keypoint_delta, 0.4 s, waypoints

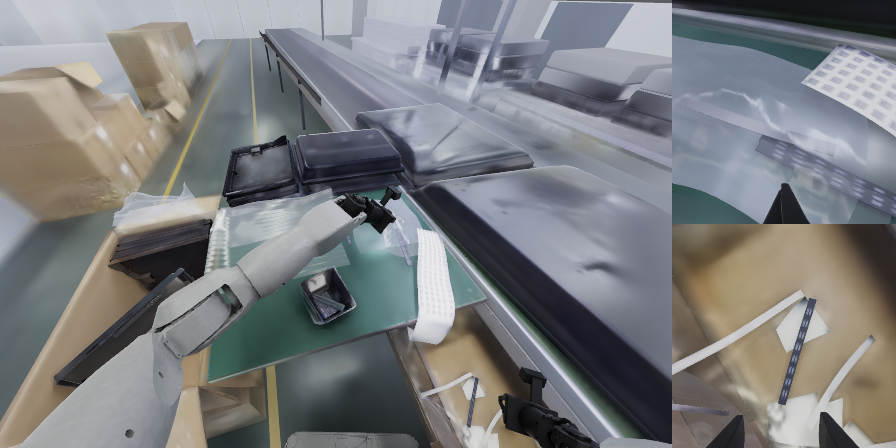R 460 760 76, 14 88 45, 96 -1 -28, 34. L 187 544 548, 69 60 40, 50 -1 -86, 0. Base. Camera 659, 0 72 70, 100 0 0

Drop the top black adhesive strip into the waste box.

R493470495495499505504500502 L503505495500502500500502500 B500500501
